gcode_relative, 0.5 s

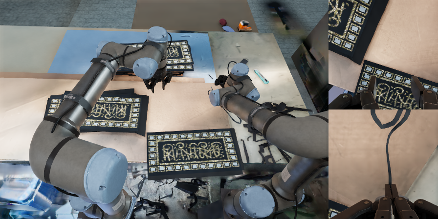R 547 -315 96, 0 0 -100, 50 -86 0, 3. L 479 75 315, -1 0 -100, 42 -91 0, 50. Camera -99 45 1055, 53 -1 -85, 3 -100 3

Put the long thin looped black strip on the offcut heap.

T1 G91 G1 X-7.5 Y-24.2 Z8.2 A0.1 B0.0 C-3.4 S0.3
